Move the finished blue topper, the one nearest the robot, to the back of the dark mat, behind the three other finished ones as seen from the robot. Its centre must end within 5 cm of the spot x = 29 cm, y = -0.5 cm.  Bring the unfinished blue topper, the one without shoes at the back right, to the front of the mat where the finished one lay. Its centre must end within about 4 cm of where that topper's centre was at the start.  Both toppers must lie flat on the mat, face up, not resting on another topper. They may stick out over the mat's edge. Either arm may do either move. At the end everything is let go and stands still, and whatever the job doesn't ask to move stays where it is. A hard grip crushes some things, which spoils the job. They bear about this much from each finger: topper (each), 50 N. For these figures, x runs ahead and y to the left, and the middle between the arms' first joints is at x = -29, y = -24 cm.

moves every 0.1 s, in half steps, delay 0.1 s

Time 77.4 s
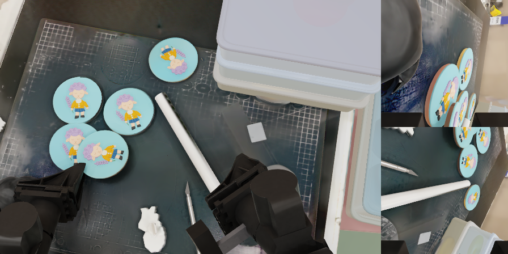C573 R523691293459570558461429559029 L452714298507544589503410544009

L504400499522502497492
L505414504520502496493
L506426513522504497493
L506450513516504497493
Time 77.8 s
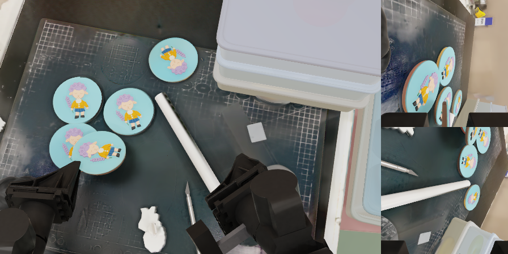C573 R523691293459570558461429559029 L451706297507541591503409541008

L506462508512504496493
L506460508514504496493
L508460509514504496493
L506464508511502497493
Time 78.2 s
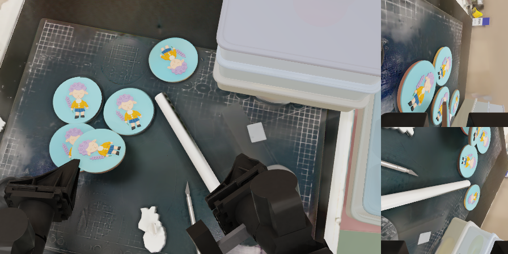C573 R523691293459570558461429559029 L452705297507540591503408540008

L504472506509502497493
L505484504507502498493
L504496499
L503502499
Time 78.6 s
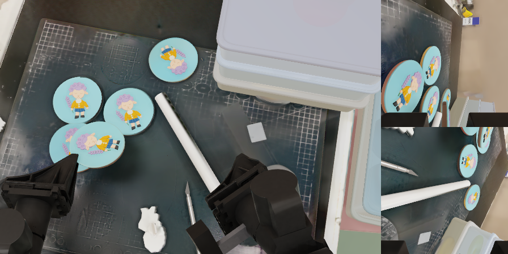C573 R523691293459570558461429559029 L452701298507535593502406535008

L501506496
L501504498
L501506498
L501506498
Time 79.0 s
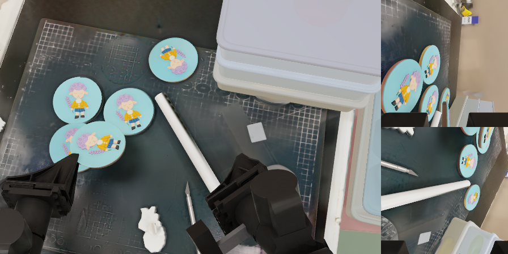C573 R523691293459570558461429559029 L452701298508535593502406535008

L501506498
L499506497
L501506498
L501506498
R495502515 L501504528499510502493
R490506530500502500500 L502502558499518504493
R488508536 L506496565501522504493
R486510548500504500500 L502480575508524509493
R483502556 L503480579509528510493
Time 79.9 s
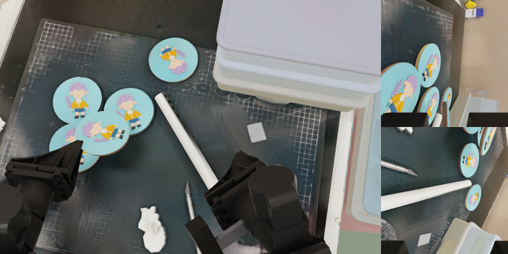C573 R523693295460571558462430560029 L454702307516537592505407536008

R483496556504504501500 L502486570507526511493
R482496555504506501500 L502488570507526511493
R481500557 L502488575507528511493
R482500553 L500494568505526510493
